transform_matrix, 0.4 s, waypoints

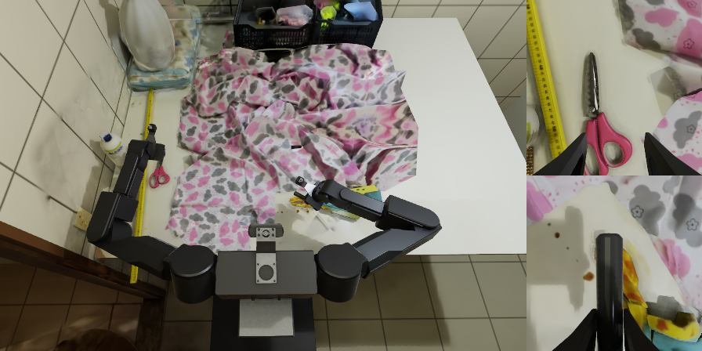R 331 -180 87, 19 29 -94, 84 -54 0, 21. L 529 447 133, 42 -5 -90, -12 -99 0, 46. Camera -144 13 1210, 46 -1 -89, -1 -100 0
right matrix: 0.511 0.839 0.187 0.331 0.787 -0.544 0.292 -0.180 0.347 -0.002 -0.938 0.087; gripper: 0.021
left matrix: 0.897 -0.123 0.424 0.529 -0.113 -0.992 -0.049 0.447 0.427 -0.004 -0.904 0.133; gripper: 0.046

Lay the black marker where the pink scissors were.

right matrix: 0.509 0.839 0.194 0.333 0.789 -0.544 0.285 -0.182 0.344 0.008 -0.939 0.089; gripper: 0.000
left matrix: 0.896 -0.125 0.425 0.525 -0.114 -0.992 -0.052 0.445 0.429 -0.002 -0.904 0.145
